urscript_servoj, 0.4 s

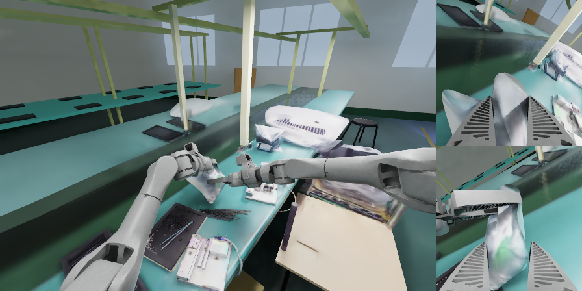R joints 27 -39 -107 -74 107 -11 10, 710 25 110, 50 69 -52, 55 -72 -42, 85. L joints 21 4 12 -87 -56 48 37, 783 68 153, 81 -21 -55, 4 -91 41, 72. Base. Camera 37 24 643, 89 -1 -45, -2 -100 -1
servoj([0.4773, -0.6757, -1.8595, -1.2991, 1.8709, -0.1867, 0.1799]) # right
rq_move(74) # right
servoj([0.3712, 0.0711, 0.2154, -1.5256, -0.9856, 0.8429, 0.6427]) # left
rq_move(102) # left
set_base([0.000, 0.000, 0.0000])

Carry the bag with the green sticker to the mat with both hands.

servoj([0.4382, -0.6319, -1.7908, -1.1003, 1.8600, -0.2361, 0.2488]) # right
rq_move(157) # right
servoj([0.1626, 0.0270, 0.3110, -1.1676, -0.9122, 0.7367, 0.4580]) # left
rq_move(107) # left
